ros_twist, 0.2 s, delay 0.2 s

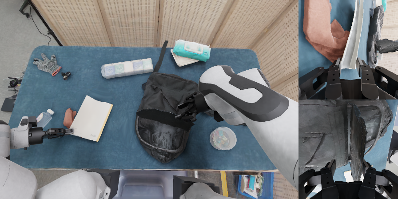R 352 -120 172, -11 57 -81, -94 21 27, 50. L 238 395 51, 29 -83 -47, 10 -47 88, 30. Camera 135 1 841, 36 2 -93, 9 -100 1

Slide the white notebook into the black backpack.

right_twist: {linear: {x: 0.000, y: 0.000, z: 0.000}, angular: {x: 0.00, y: 0.00, z: 0.00}}
right_gripper: {position: 0.050}
left_twist: {linear: {x: -0.011, y: 0.002, z: 0.028}, angular: {x: -0.14, y: -0.21, z: -0.05}}
left_gripper: {position: 0.000}
